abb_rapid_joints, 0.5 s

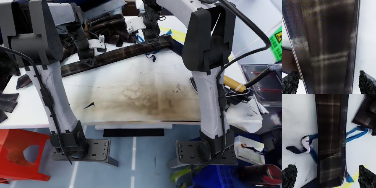R joints 24 132 128 -64 1 -86, 489 -9 139, 35 14 -93, 87 31 37, 74. L joints 6 125 98 -60 0 76, 427 278 41, 5 1 -100, -94 -34 -5, 71. Camera -81 -3 562, 51 3 -86, 2 -100 -2
T_ROB_R: MoveAbsJ [24.4,131.9,128.0,-63.9,1.1,-85.8], vmax, fine, tool0;
T_ROB_R: g_MoveTo 73.8;
T_ROB_L: MoveAbsJ [5.9,125.0,98.4,-60.3,-0.3,75.9], vmax, fine, tool0;
T_ROB_L: g_MoveTo 71.2;

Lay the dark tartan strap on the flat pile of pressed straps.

T_ROB_R: g_MoveTo 74.4;
T_ROB_L: MoveAbsJ [5.7,123.8,105.9,-68.5,-0.6,75.7], vmax, fine, tool0;
T_ROB_L: g_MoveTo 71.4;
